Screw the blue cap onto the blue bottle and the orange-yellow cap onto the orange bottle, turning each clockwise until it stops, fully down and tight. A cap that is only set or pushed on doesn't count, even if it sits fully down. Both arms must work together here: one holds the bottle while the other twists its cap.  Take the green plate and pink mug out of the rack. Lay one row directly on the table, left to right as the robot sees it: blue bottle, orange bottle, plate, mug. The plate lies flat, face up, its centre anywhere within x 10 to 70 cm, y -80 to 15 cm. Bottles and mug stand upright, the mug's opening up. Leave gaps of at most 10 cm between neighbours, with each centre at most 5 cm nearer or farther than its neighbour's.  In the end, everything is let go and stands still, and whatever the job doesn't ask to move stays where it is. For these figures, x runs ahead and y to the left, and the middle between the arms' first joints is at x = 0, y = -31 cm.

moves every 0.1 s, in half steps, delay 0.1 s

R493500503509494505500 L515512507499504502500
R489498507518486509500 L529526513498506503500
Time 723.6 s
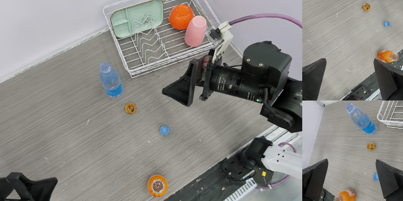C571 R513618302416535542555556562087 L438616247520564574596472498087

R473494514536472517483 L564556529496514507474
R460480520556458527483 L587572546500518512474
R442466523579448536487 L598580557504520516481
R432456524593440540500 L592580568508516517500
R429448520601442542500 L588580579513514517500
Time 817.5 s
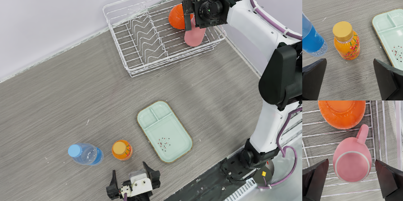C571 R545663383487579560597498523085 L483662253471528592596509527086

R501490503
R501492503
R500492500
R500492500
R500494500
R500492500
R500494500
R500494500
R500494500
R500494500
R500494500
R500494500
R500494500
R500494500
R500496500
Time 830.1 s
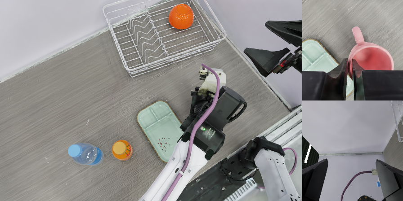C571 R560598323433499574496600498088 L537658300512573568599497486007

L474482519504492505493
L474480519505492503493
L474482519505492503493
L473484517505492503493
L475484518505492503493
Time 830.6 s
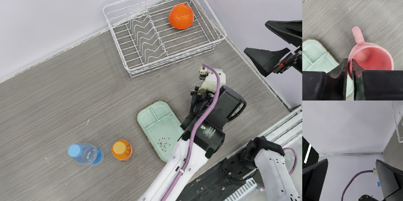C571 R560598323433499574496600498088 L537658301512573568599497486007

L476484516505492503493
L477484514505492503493
L483484513505494503493
L491486506
L499488502
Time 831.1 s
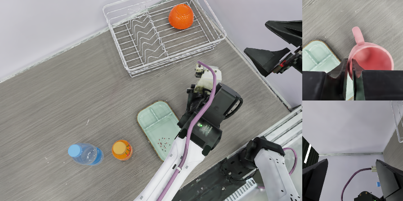C571 R560598323433499574496600498088 L534656303508571570599499490007

L504496498
L505498496
L505498496
L505498496
L505498496
L504498498
hold
L501506498497500501493
L501512498495500501493
L501524498490500501493
L503540499486500501493
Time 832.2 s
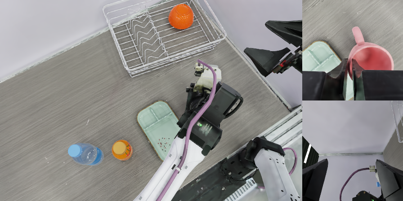C571 R560598323433498574496600498088 L533655303507571570599500490007

L504556498483502501493
L502566492483502501493
L501558491486502501493
L499546495489500498493
L499540495491500499493
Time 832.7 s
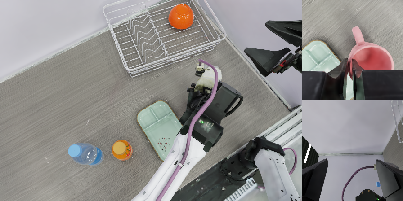C571 R560598323433498574496600498088 L534659303507574567599501489007

L499540495491500499493
L499536497492500498493
L499536497492500498493
L499536497492500498493
L499532497492500498493
